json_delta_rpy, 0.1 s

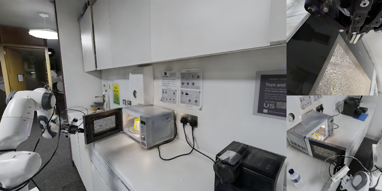R 564 271 84, 66 -72 -21, 63 68 -38, 0. Camera -89 -780 556, 80 58 -15, 59 -81 -2

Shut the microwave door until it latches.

{"arm": {"position": {"x": -2.2, "y": -9.4, "z": -0.3}, "rotation": {"roll": -0.3, "pitch": 0.4, "yaw": 0.3}}}
